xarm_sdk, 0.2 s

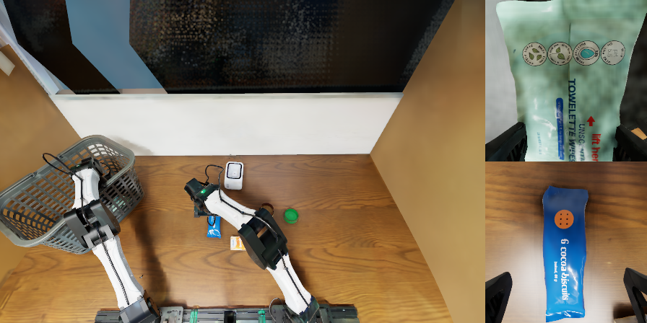R 373 66 83, 32 -1 -95, 1 -100 2, 96. L 440 501 78, 11 -5 -99, 54 -83 10, 65. Camera -49 -47 916, 64 -1 -77, -2 -100 0
right.set_servo_cartesian([373.0, 65.9, 82.6, 178.9, -18.4, 0.9])
right.set_gripper_position(841)
left.set_servo_cartesian([439.7, 500.6, 77.6, 174.5, -3.7, 33.5])
left.set_gripper_position(564)

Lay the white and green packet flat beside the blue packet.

right.set_gripper_position(848)
left.set_servo_cartesian([465.6, 518.1, 176.3, 160.8, -15.7, 41.2])
left.set_gripper_position(470)
